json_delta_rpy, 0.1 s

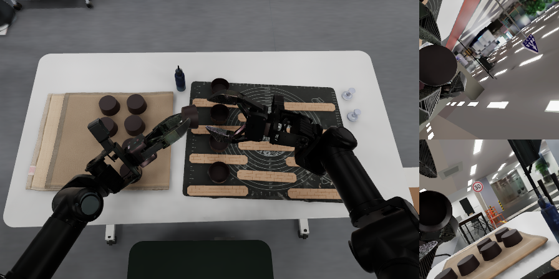R 498 -5 183, 25 96 -10, -49 4 -87, 84. L 482 35 190, 55 -81 19, -63 -25 74, 58. Camera 152 -1 854, 38 -3 -93, -2 -100 2

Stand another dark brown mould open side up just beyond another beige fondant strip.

{"right": {"position": {"x": -1.0, "y": 1.4, "z": 0.5}, "rotation": {"roll": 0.1, "pitch": 0.0, "yaw": 0.2}, "grip": 0.89}, "left": {"position": {"x": 0.2, "y": 0.1, "z": 0.4}, "grip": 0.51}}
